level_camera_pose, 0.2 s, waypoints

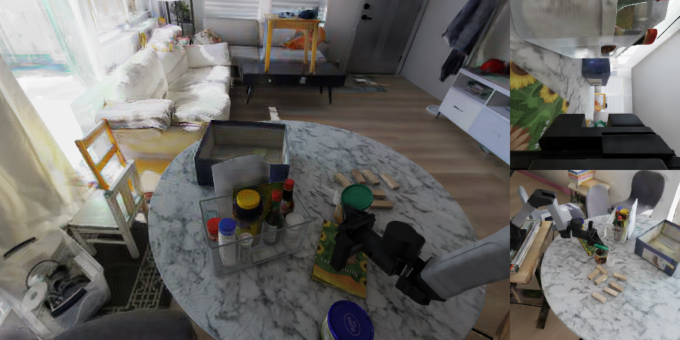R 284 509 479, -47 10 88, -3 -99 10, 7. Camera 587, 3 62 78, 100 -5 0
R571627370453510588497401510007

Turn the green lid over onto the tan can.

R570625370453507588499400508002
